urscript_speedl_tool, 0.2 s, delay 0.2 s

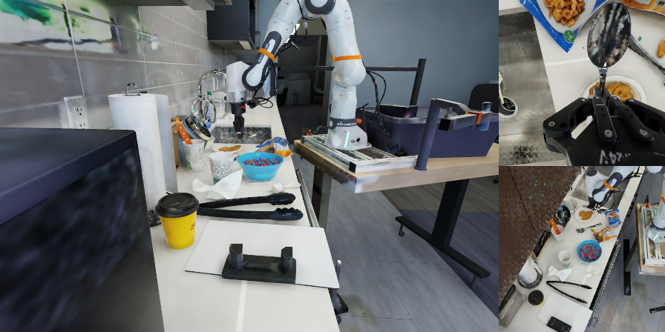R -43 311 1298, 8 100 -1, -22 1 -98, 10. Camera 380, 0 34 94, 100 -1 0

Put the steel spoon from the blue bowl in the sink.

speedl(in_tool([-0.025, -0.141, 0.019, 0.02, -0.04, -0.17]), a=5)
rq_move(255)
